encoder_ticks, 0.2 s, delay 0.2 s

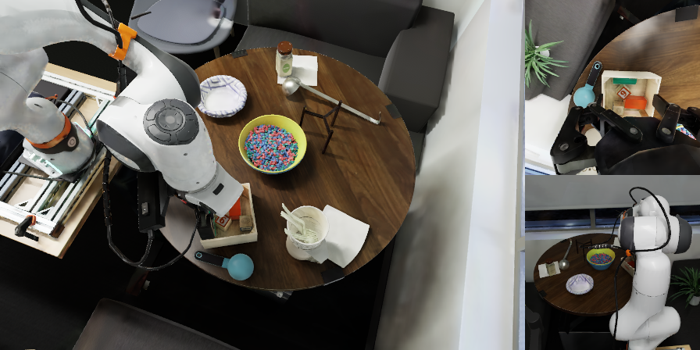R joints 5 1 -14 -122 0 124 -40, 539 -83 115, 0 0 -100, -52 85 0, 88. Camera 738 -277 817, -15 41 -90, 93 36 1
2110,2060,1886,658,2043,3464,1589,88

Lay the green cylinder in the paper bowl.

2111,2065,1887,633,2045,3494,1601,74
